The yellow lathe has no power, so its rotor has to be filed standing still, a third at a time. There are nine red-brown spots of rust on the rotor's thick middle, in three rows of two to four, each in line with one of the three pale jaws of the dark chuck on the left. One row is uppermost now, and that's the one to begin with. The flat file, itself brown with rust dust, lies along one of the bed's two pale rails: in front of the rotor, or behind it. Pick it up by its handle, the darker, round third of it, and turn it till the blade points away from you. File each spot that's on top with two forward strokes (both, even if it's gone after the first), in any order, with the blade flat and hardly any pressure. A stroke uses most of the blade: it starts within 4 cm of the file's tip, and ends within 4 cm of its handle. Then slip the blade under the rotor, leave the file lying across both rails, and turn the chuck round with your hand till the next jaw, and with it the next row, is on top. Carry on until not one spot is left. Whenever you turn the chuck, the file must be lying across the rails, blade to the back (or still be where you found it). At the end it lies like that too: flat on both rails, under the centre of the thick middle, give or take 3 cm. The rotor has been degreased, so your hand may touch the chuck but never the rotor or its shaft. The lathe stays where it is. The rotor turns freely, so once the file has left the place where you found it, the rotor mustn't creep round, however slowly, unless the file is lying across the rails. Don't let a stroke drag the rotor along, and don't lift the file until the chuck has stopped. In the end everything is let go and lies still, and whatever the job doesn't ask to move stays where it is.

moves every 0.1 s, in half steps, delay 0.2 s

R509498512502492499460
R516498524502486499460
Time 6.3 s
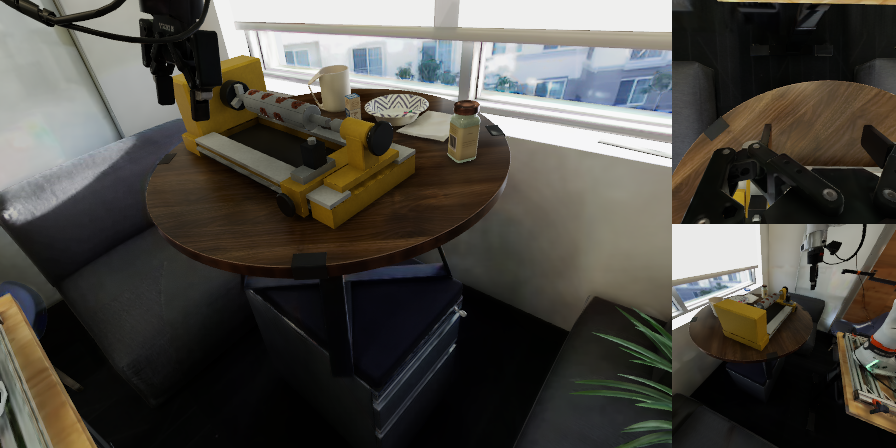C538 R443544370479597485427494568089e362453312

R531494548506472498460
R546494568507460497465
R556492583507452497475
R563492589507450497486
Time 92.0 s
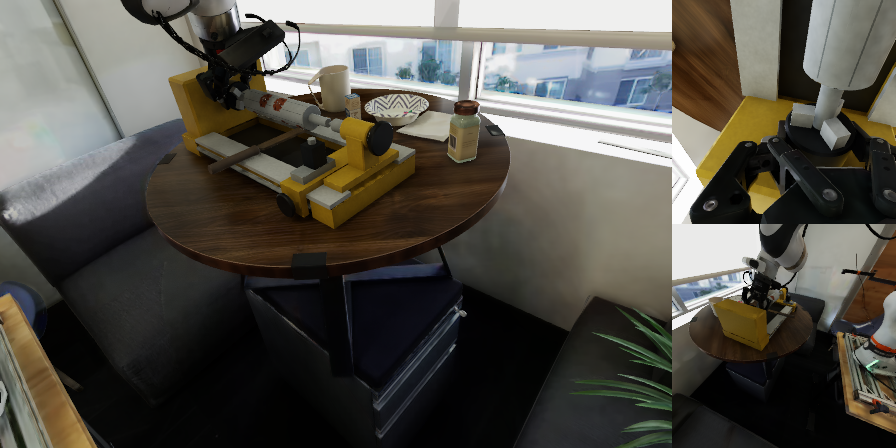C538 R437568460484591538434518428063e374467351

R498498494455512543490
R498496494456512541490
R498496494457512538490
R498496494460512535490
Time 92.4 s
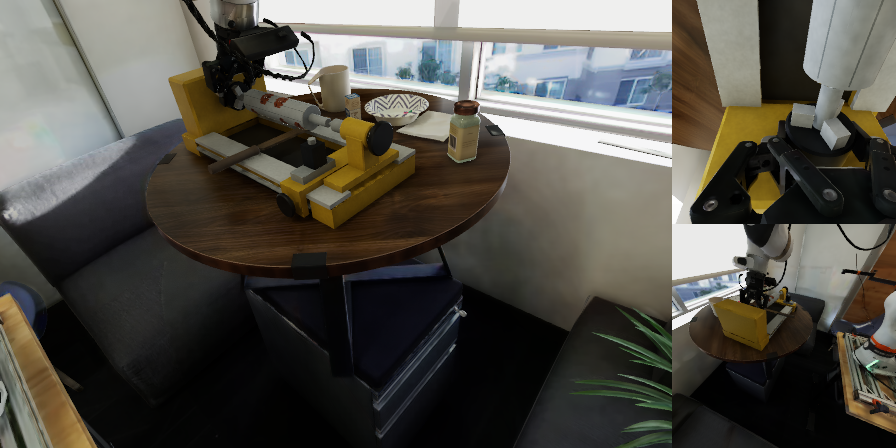C538 R436568459467592521433492427063e381475358

R499496496463510532490
R499496496467510526490
R499496496472510522490
R501498497478512515490
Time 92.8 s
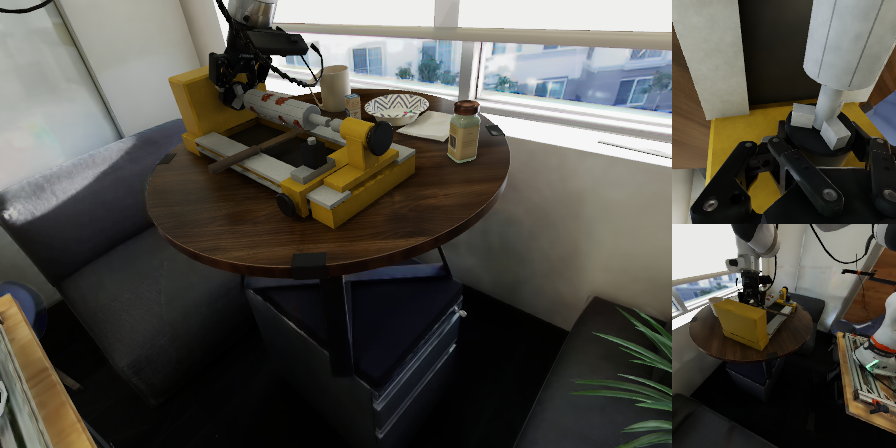C538 R435568458454589508435473429063e387484365

R501498497485512510490
R502498499488512507490
R502498499490512506490
R502498499491512505490
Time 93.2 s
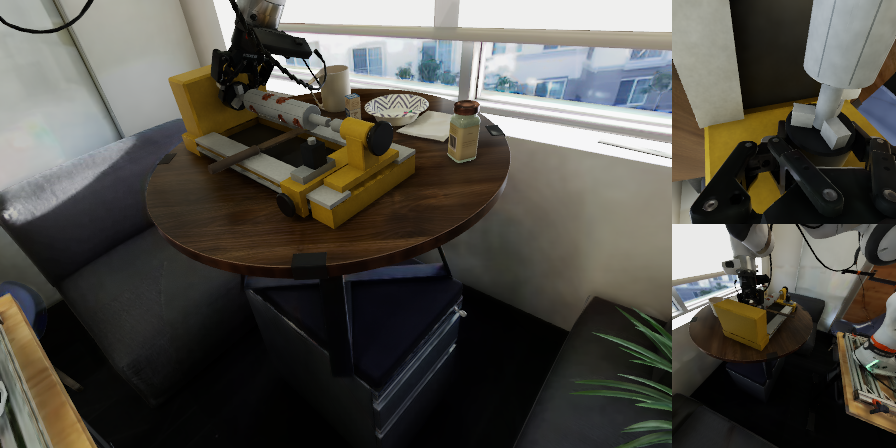C538 R435568458451587503437467430063e391490367

R502498499491512504490
R502498499493512503490
R502498499494512500490
R502498499494512500490
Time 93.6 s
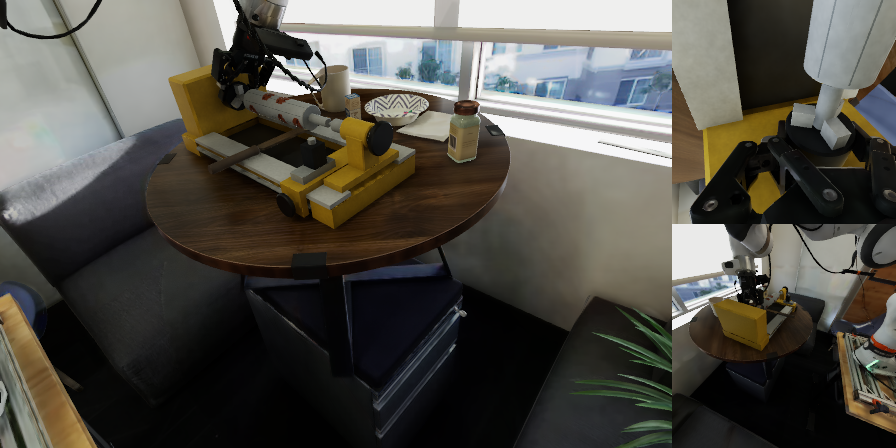C538 R435568458449586502437464431063e393492368

R502498499494512500490
R502498499493510498490
R502498499496508500490
R502498499497506499490
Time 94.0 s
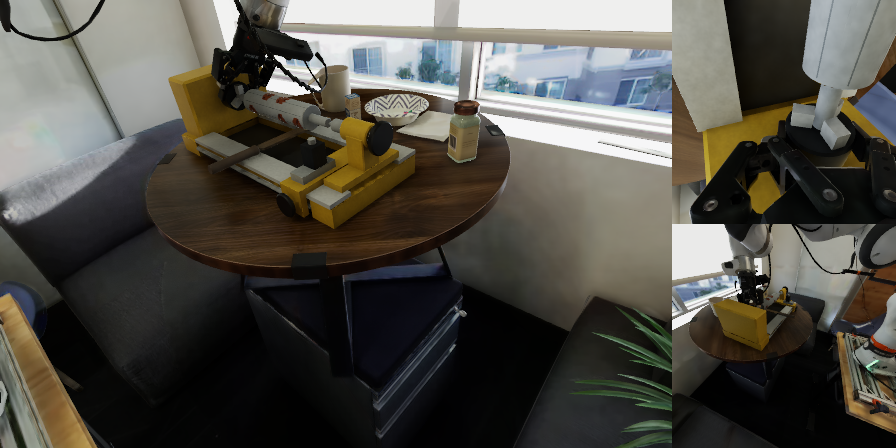C538 R435568458448586502436463433063e393492368

hold
hold
hold
R502500499499502498522
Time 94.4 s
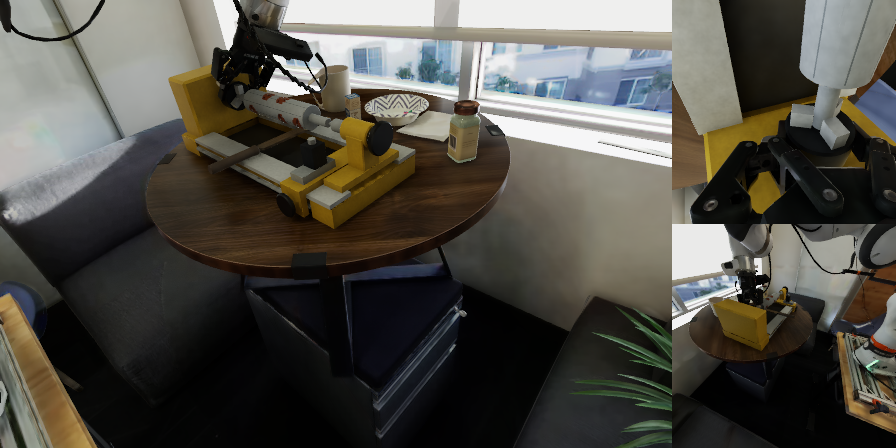C538 R435568458448586502435462434063e393493368

R504500499499502498522
R504500499499502498522
R497498503506494500513
R498486505510490498500
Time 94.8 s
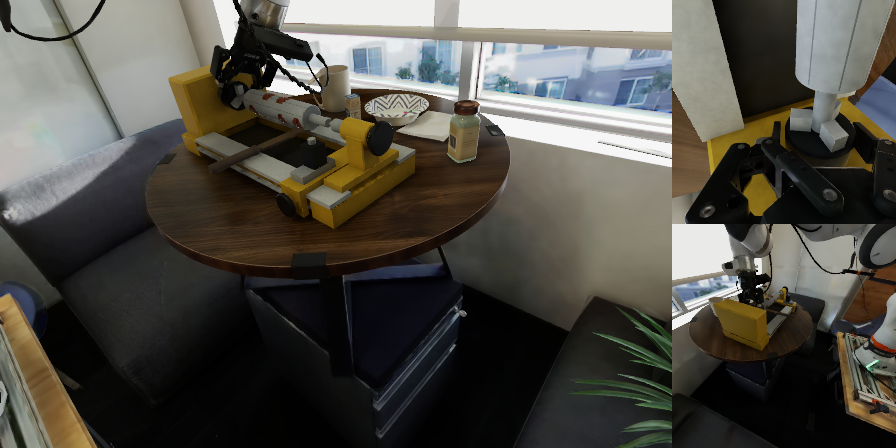C538 R437568457449586502431460439082e393492368

R502474506511490496500
R513452501514490492500
R526434496517492489500
R526426484518496480500
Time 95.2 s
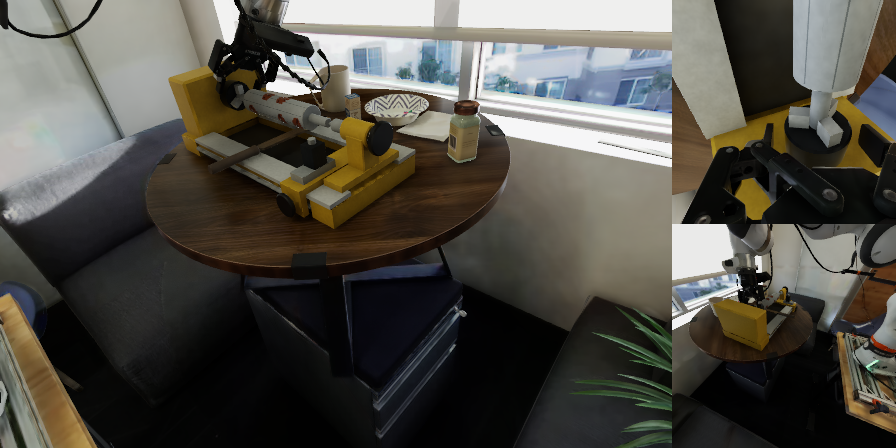C538 R437564457450587503431462438085e393490366

R521424470519502471500
R496440452516508464500
R469456437512514459500
R441476424507518458500
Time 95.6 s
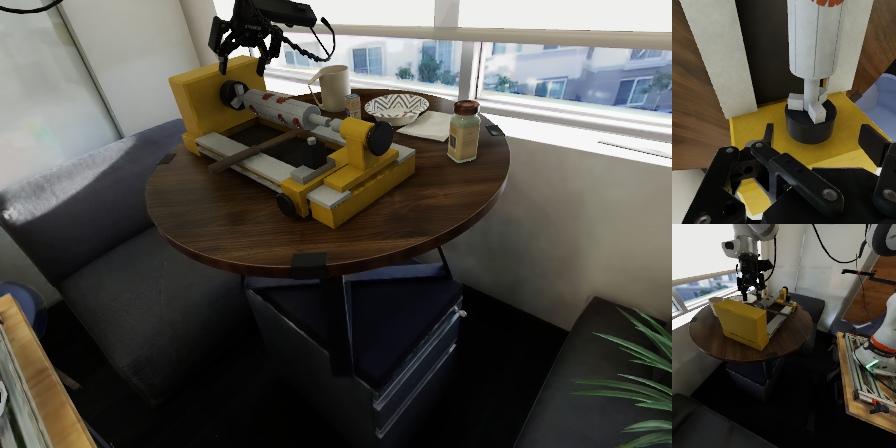C538 R444552456462592510425476439085e388481360

R422490416506522459500
R414508407504524460500
R412520401503526463500
R421522406504526462500
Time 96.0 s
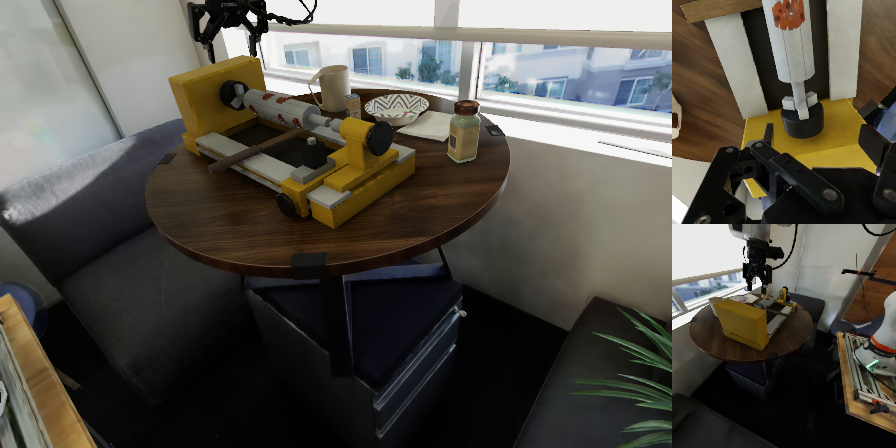C538 R441546448487598515414497448085e375465345

R428516414507526458500
R438514423509526458500
R443512432509526458500
R453516439509524458500
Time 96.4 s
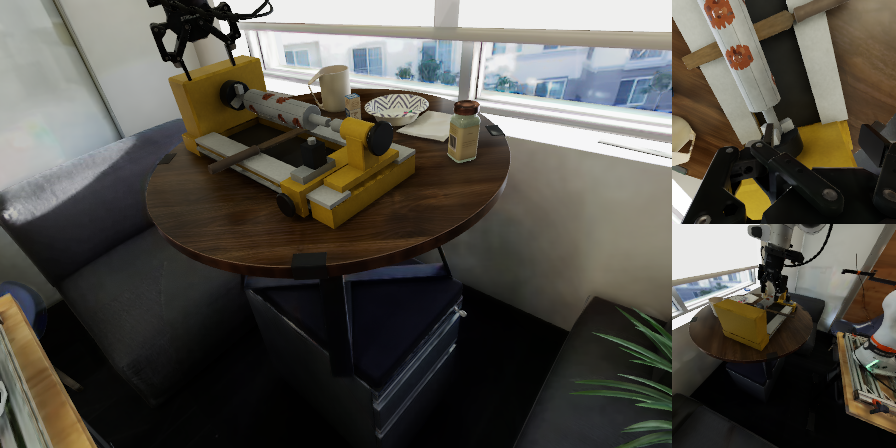C538 R434549436512598514409517462085e366456327

R461518444509524458500
R472522449511524457500
R481524452510524455500
R490526457509524456500
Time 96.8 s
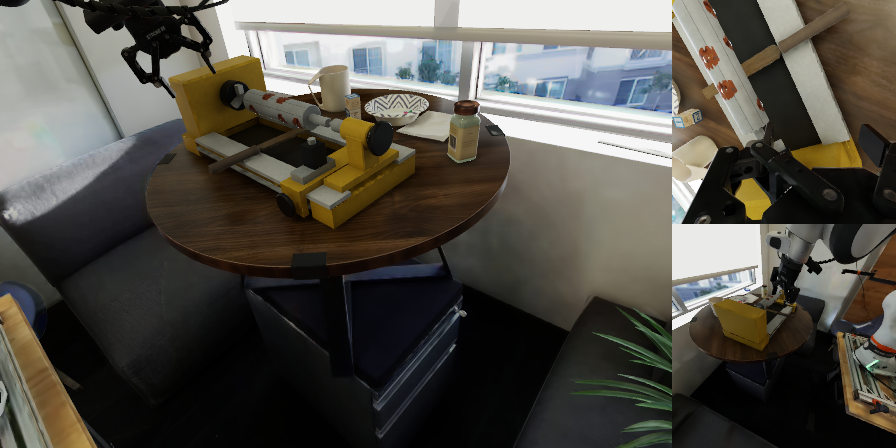C538 R428551427537592512411538476085e362453315

R495528459509524456500
R501532463509524456500
R507534463506526455500
R511536463504526455500
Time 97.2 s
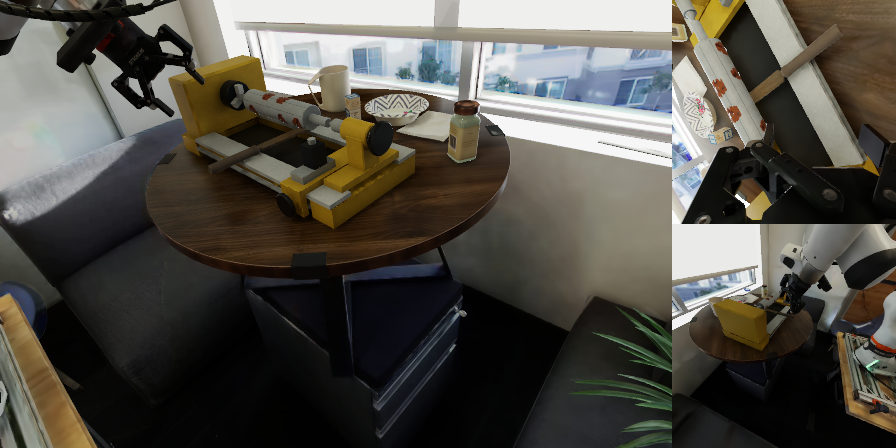C538 R427556421559580509420560489085e359453312

R516540470504526455500
R518544476503526454500
R519550478502526454500
R518552480502528454500
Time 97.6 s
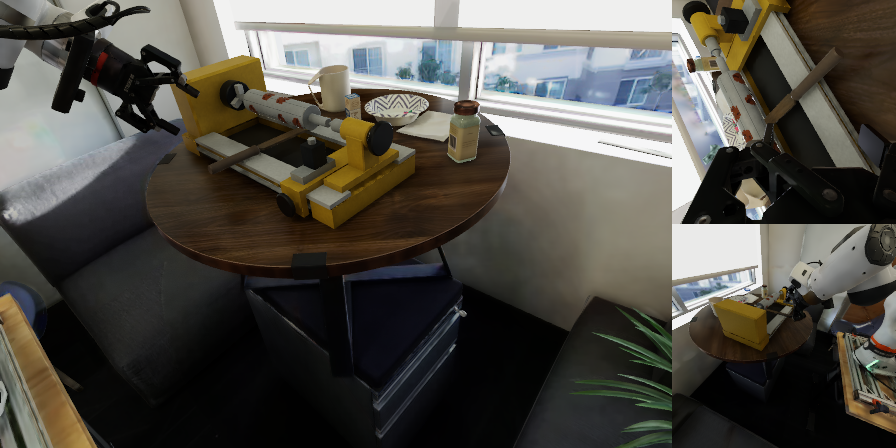C538 R428560414577564502436577502085e358453317

R518552485500526457500
R513542495500518468500
R511536502500514472500
R509528507499512477500
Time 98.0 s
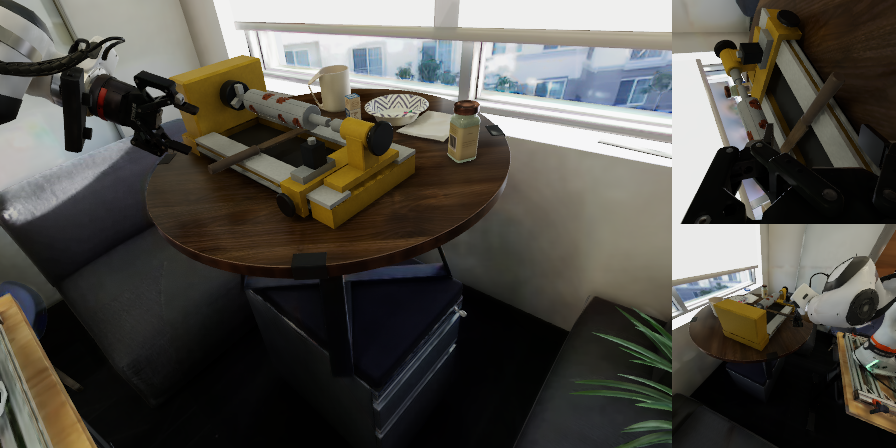C538 R431567409589545492456589511085e359455327

R509524507498512477500
R505524509496510480500
R504524509496508484500
R501524508496508484500
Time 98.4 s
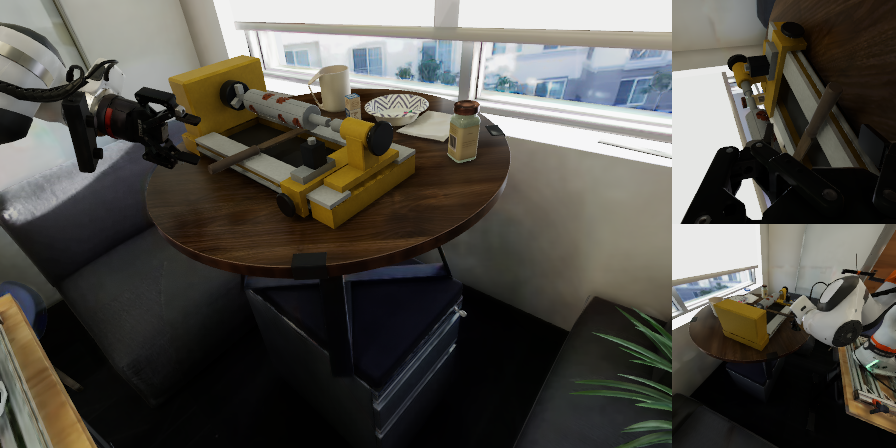C538 R432569407593535486467593515085e361457335

R503524507496508484500
R502522506496508484500
R500520511496506489500
R498516511495504493500
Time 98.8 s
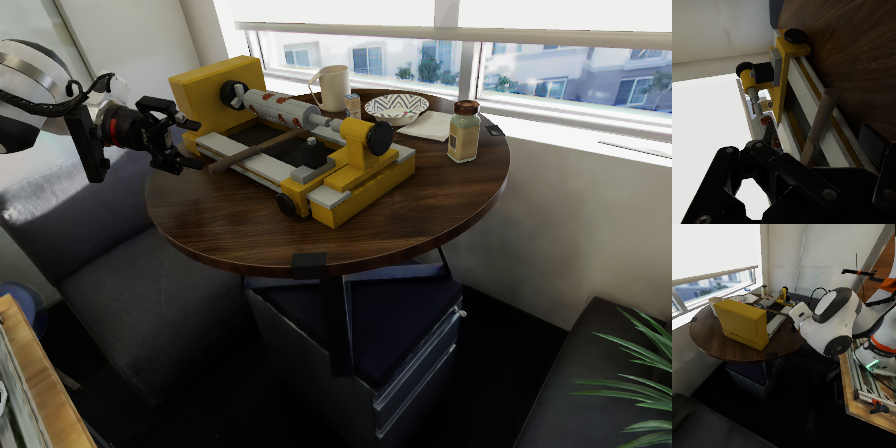C538 R433571406594528482475595518085e362459341

R497512514496502495500
R498508511
R496508512
R495508510494498500500
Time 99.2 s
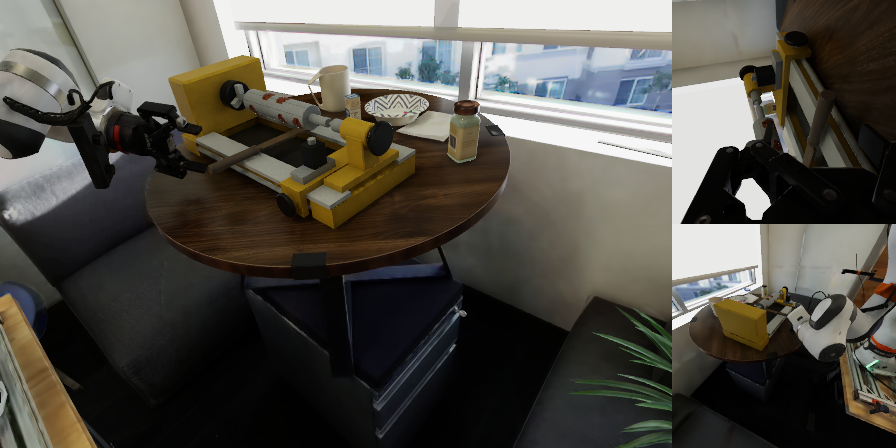C538 R433572406595526481478596519085e362461344

R495508510
R498506507
R501504504
R503500501
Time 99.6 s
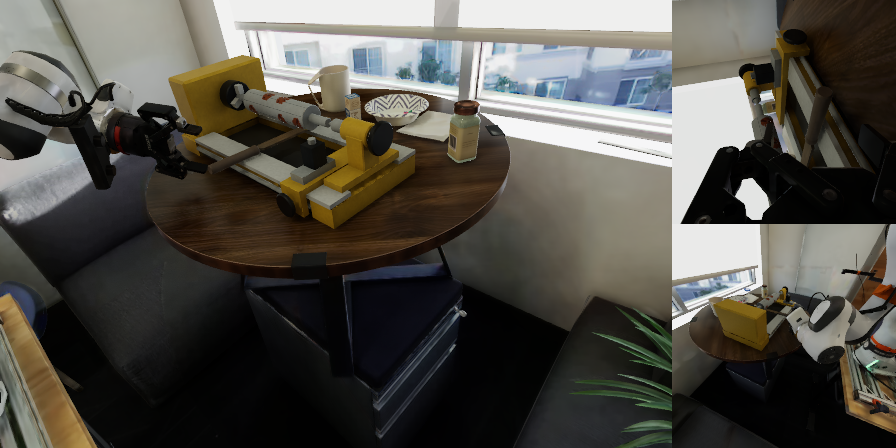C538 R433573407595525481478596518085e363462346

hold
hold
hold
hold
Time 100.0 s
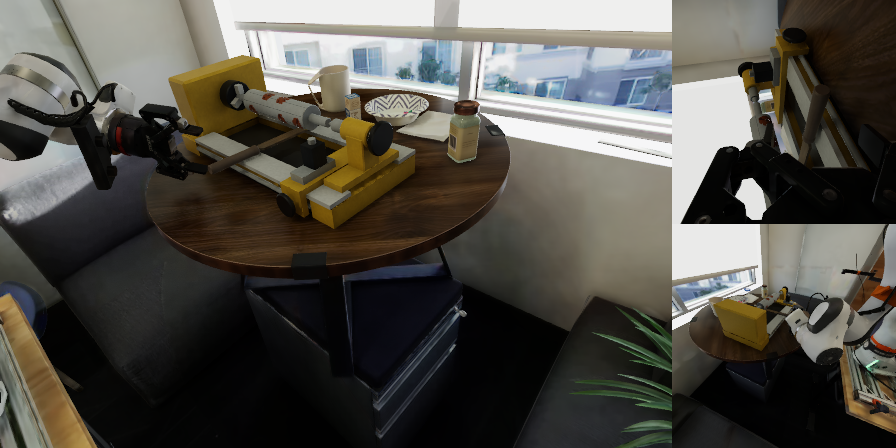C538 R433574408595525481478596516085e363462347

hold
hold
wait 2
R507502495502502499463
R513506495502502499463
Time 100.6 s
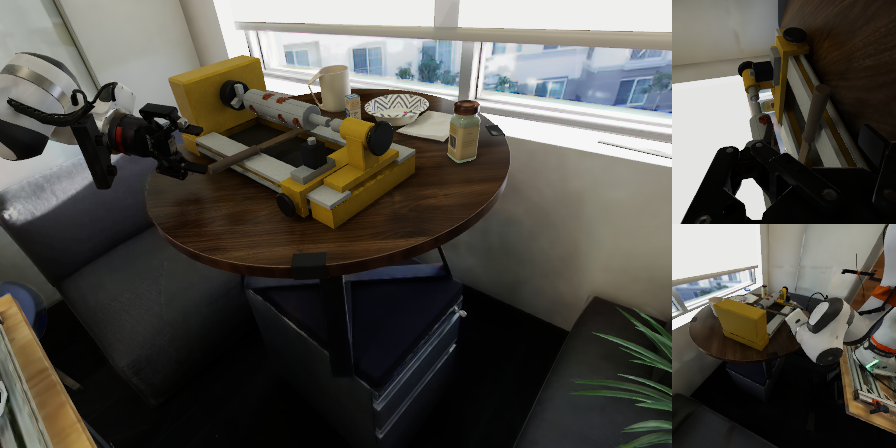C538 R433574408595525481478596515085e363462347

R525514492502502499466
R534520493502500499477
R530524495502500499488
R528528495
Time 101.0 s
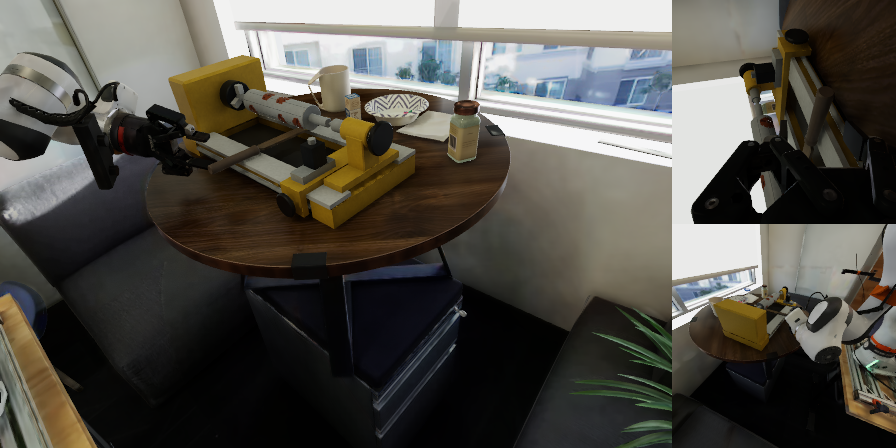C538 R435573407595524480479597515050e363462347

R525530497
R522528500
R522528500506500504500
R518526502506500504500
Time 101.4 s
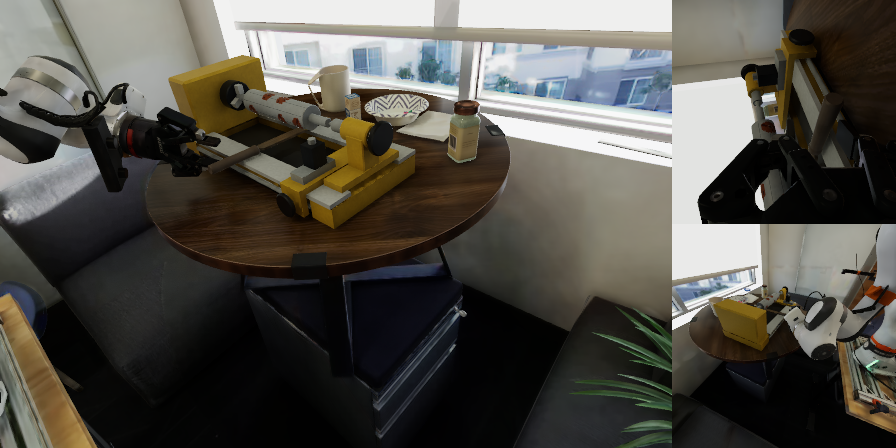C538 R439574405595523480480597514048e365463347

R517526504506500504500
R519524504505500502500
R517524504505500502500
R513524506505500502500
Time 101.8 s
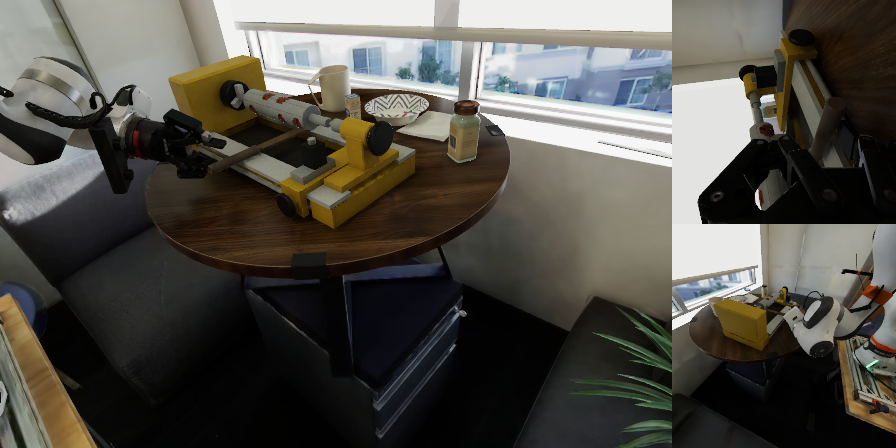C538 R442575405595523479479597514048e365463348

R508524505506500504500
R505522507506498504500
R503520507506498504500
R502520506507500502500
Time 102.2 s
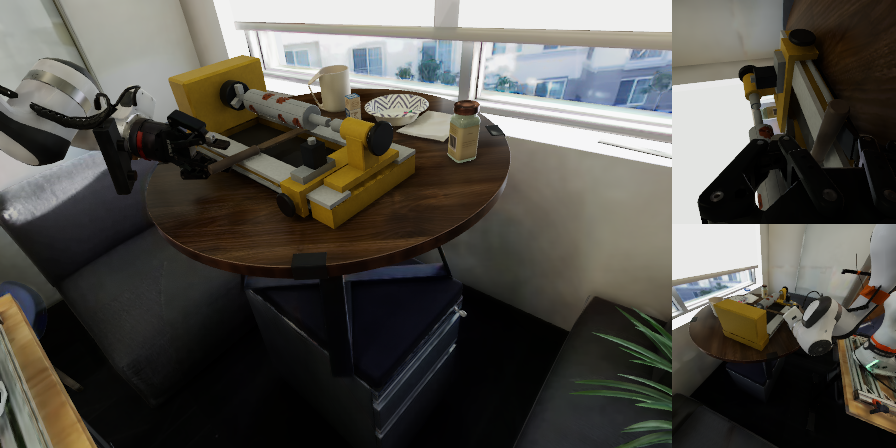C538 R443575405595523479479597513048e366463348

R504520505505500502500
R503518503
R503514503
R501508504
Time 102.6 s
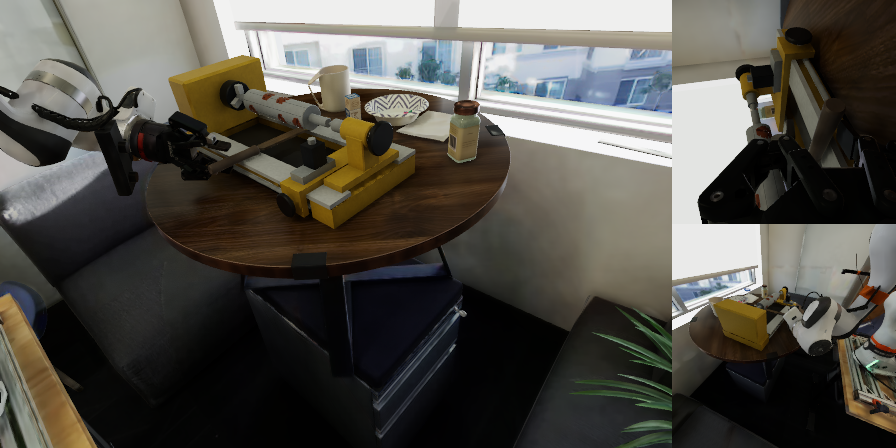C538 R443577405595525480478596515048e366464348

hold
hold
hold
hold
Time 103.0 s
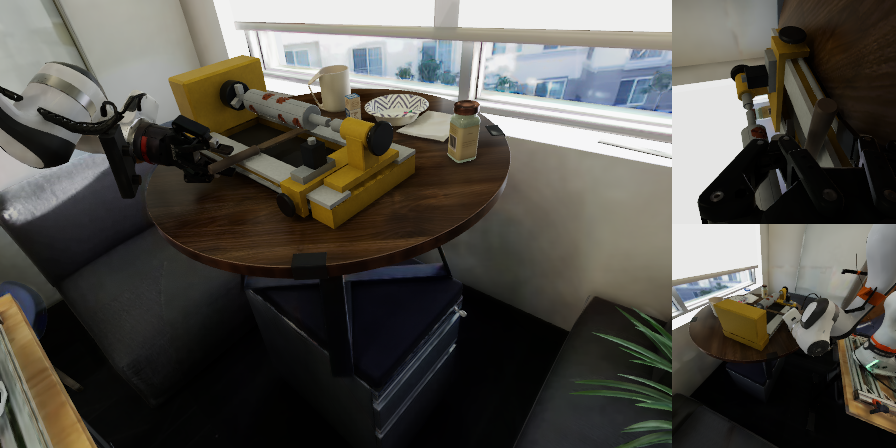C538 R443578405595525480478596516048e367464349

hold
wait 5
R499498498500500500460
R499498498500500500460
R499498498500500500460
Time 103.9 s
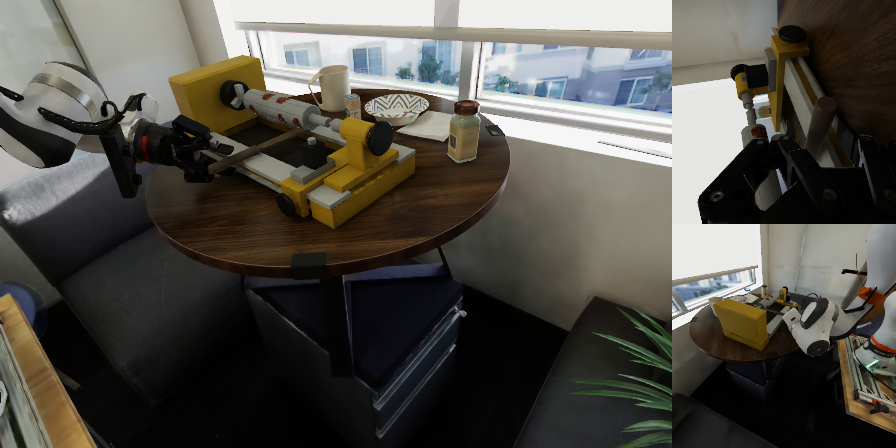C538 R443578405595525480478596516045e367464349

R499496498500500500466
R499496498500500500476
R499496498500500500480
R494484496503500497480
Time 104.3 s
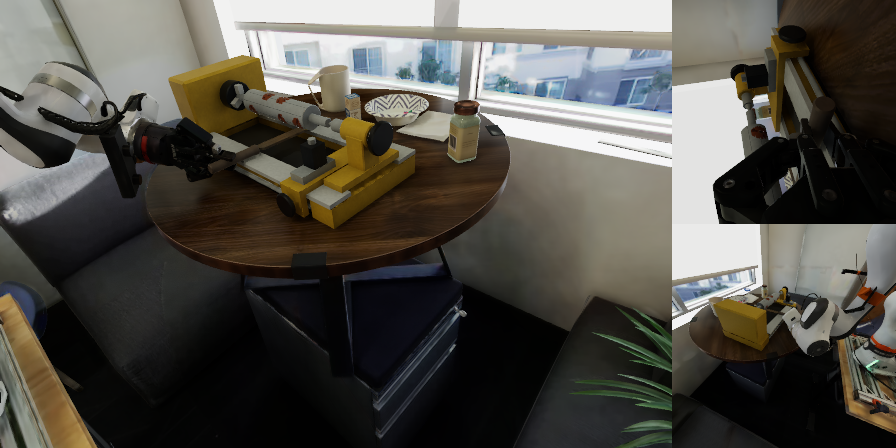C538 R443578405595525480478596516020e367464349

R492470495506500493480
R473466474506500493490
R454464454508502493490
R438464434506502493490
R428466421504502494490
R426466415504502494490
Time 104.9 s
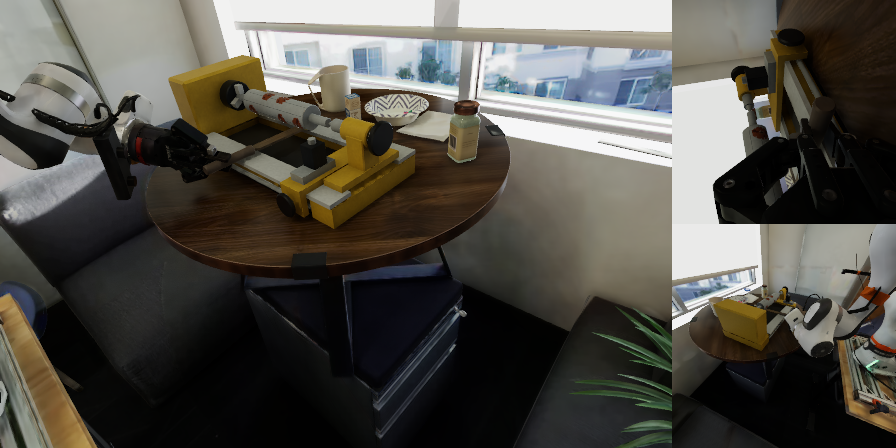C538 R439578403595525481478596517020e365463347

R428466414504504494490
R430466414503504492490
R431466415503504492490
R431466417503502492490
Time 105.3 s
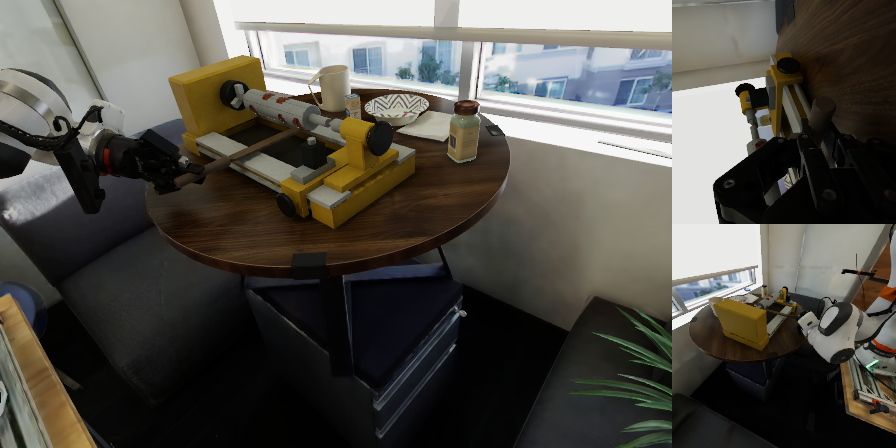C538 R429578392595525481478596517020e361459341

R431468417504502494490
R433462417504502494490
R436458418504502494490
R444438423505502492490
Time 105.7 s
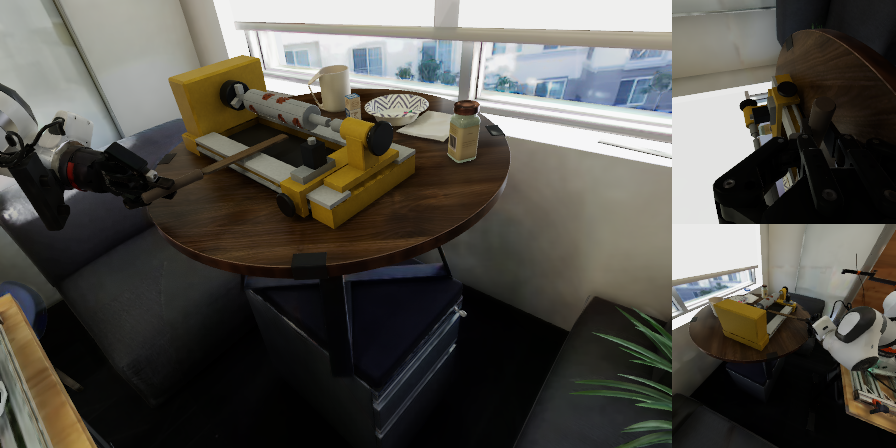C538 R419578382595525480478596517020e357457334

R451424429505502492490
R473402448506502493490
R490386463504502494490
R507376480
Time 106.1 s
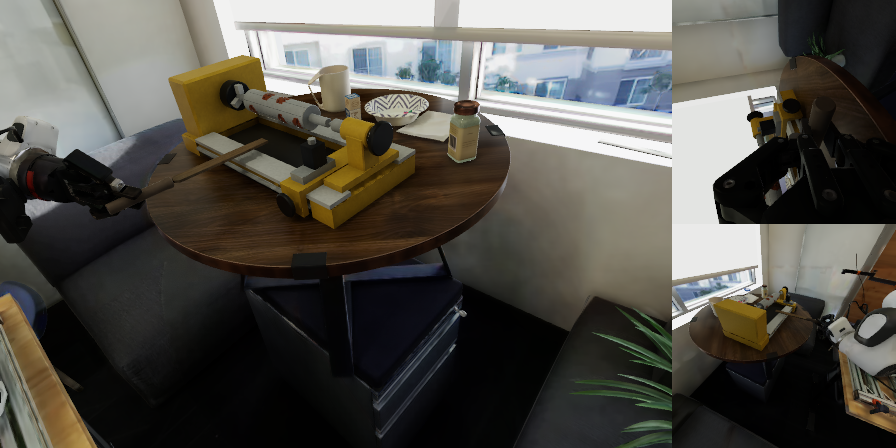C538 R411573373595524480479596518020e353454323

R516374487
R531390503
R546408512
R551440521498502501490
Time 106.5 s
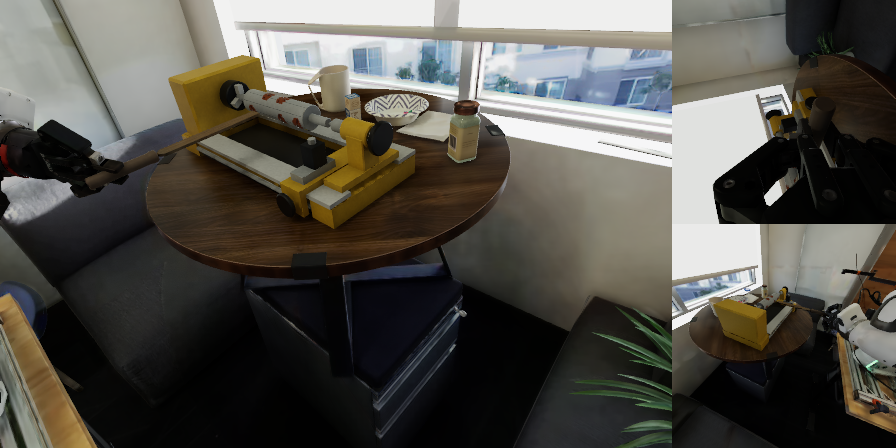C538 R413558373595523481480596519020e350453308

R551464527
R545482532
R538490532
R531494531
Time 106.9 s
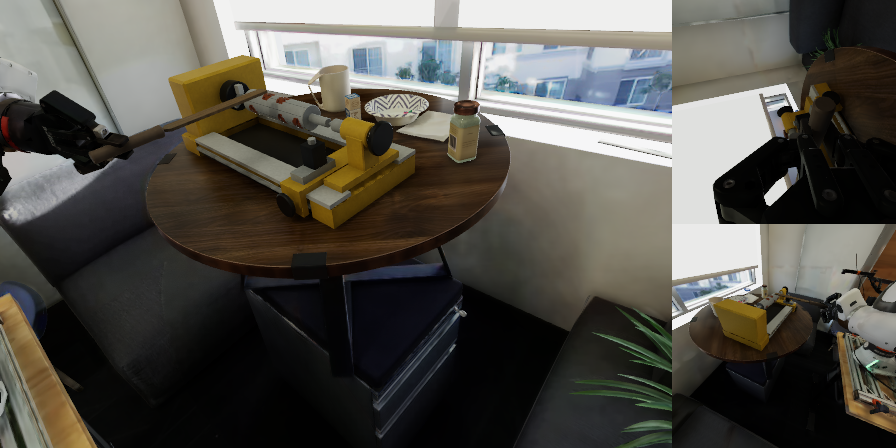C538 R419552375595524481480596520020e350453302

R529496530
R526496528
R526496528
R526496528
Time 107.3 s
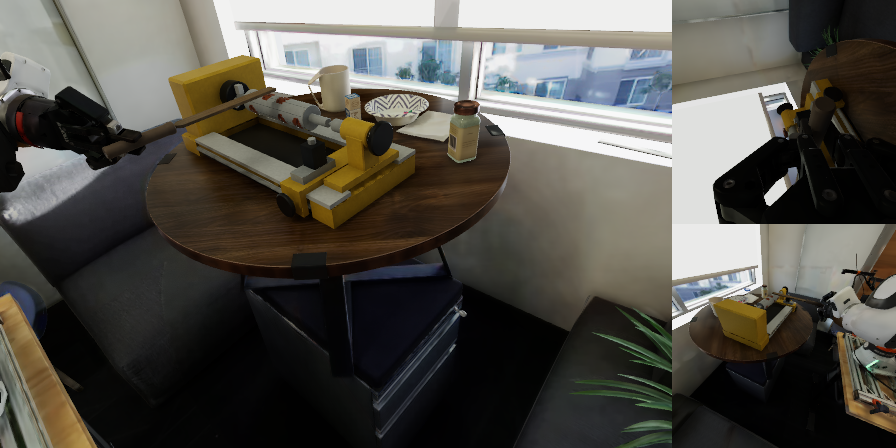C538 R422553377595524481480596519020e351453304

R525496527
R521494522
R515492518
R512492515
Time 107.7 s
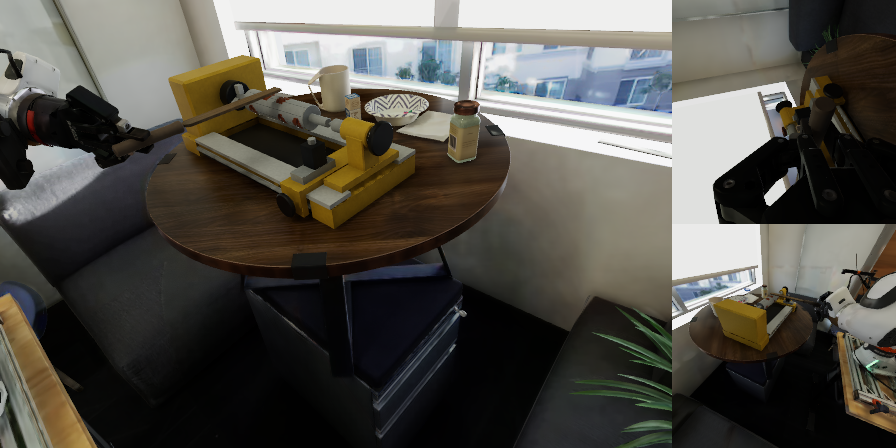C538 R424553379595524480480596519020e352453307

R511490513
R511490513
R511492511
R507494508
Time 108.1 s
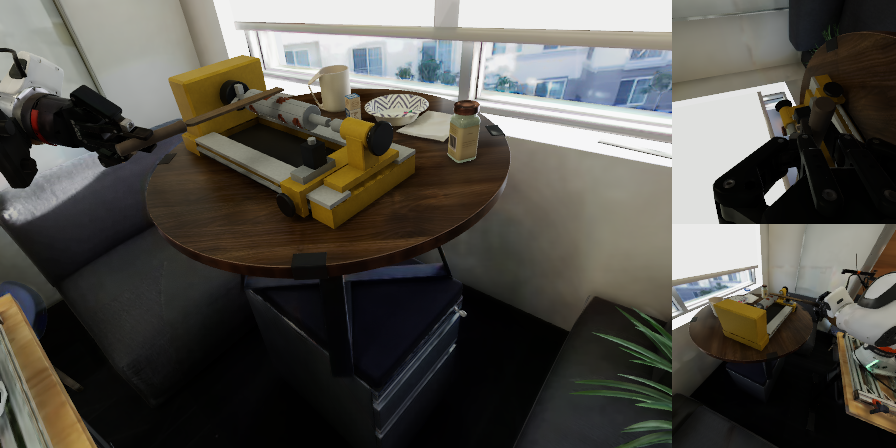C538 R424553380595524480480596519020e352453308

R503498503
hold
hold
hold
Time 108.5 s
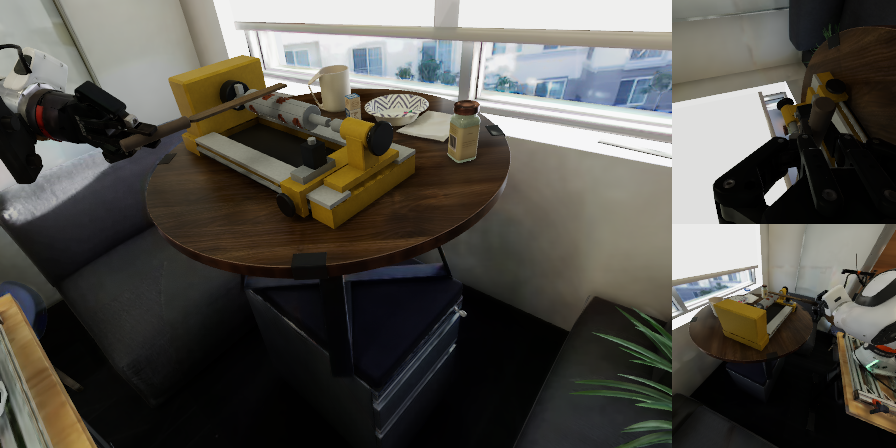C538 R425553381595524480480596519020e352453309

R499496498
R499496498
R499496498
R499496498
R499496498
R499496498
R502514499502502499490
R504530500
R505540502
R506546504
R511544511
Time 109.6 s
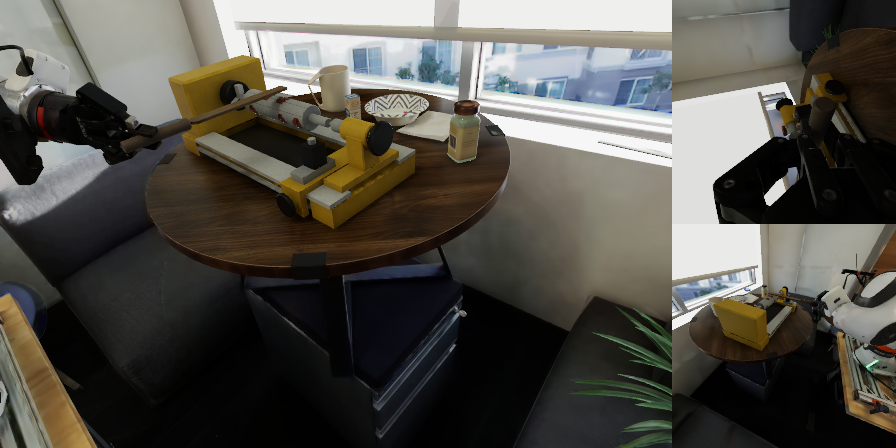C538 R426554381595523480480596518020e353453311

R515538516
R529532531
R542532542
R554532556503504503490
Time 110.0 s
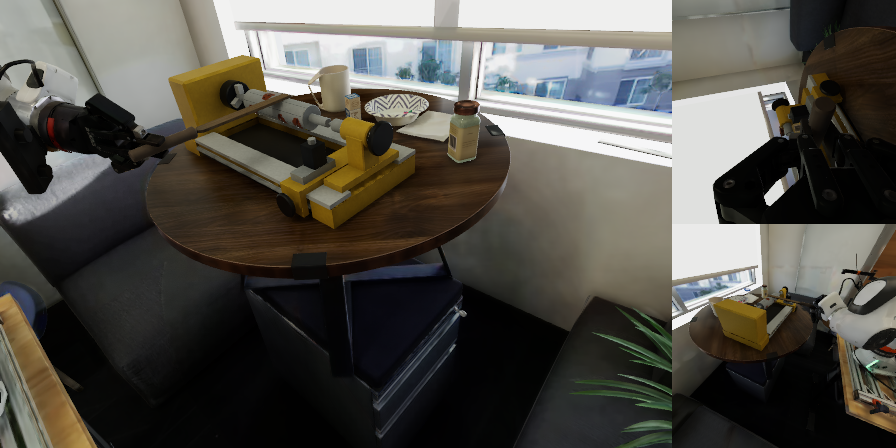C538 R427557382595522480481597518020e354453317

R565532567505504502490
R569530574504504505490
R571528578
R570526576
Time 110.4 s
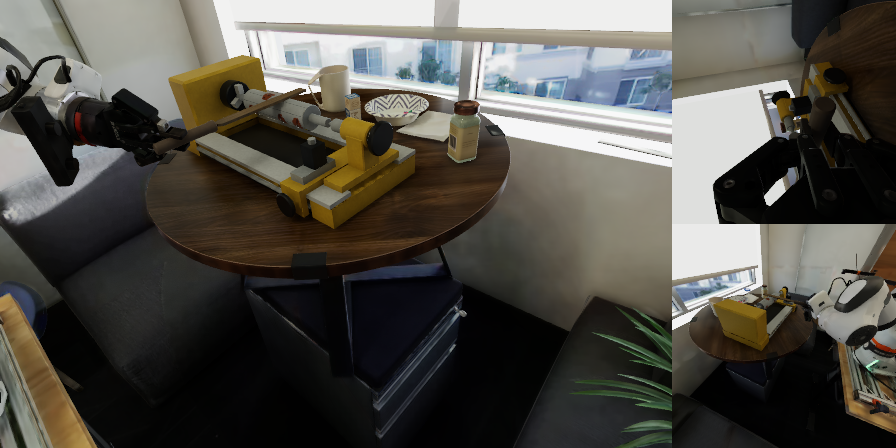C538 R436558390595522479482597518020e358454325

R568522576
R568520575
R566518577
R562518572
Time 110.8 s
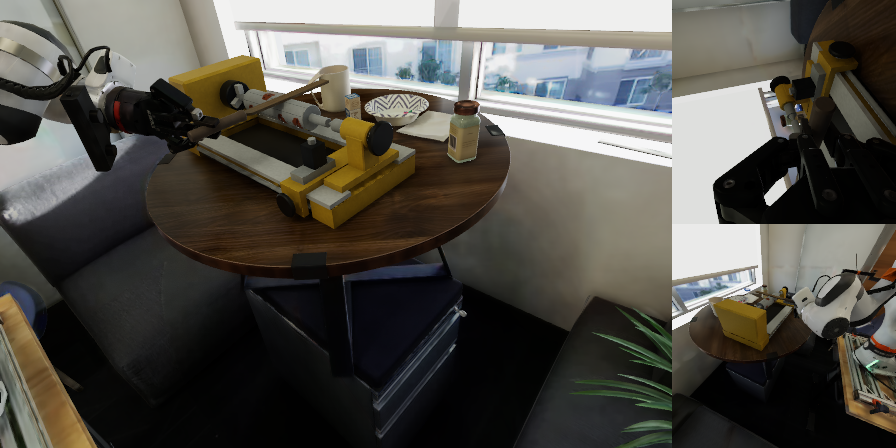C538 R446558400595522478482596519020e362457333

R557520568
R543520554
R531518542
R514496525
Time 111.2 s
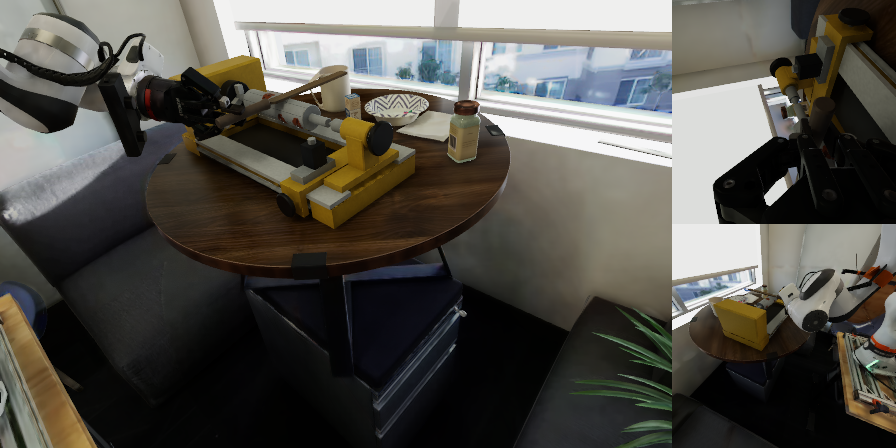C538 R455558408595522478482596519020e366459339

R501474513
R476466488
R453464462
R438468445
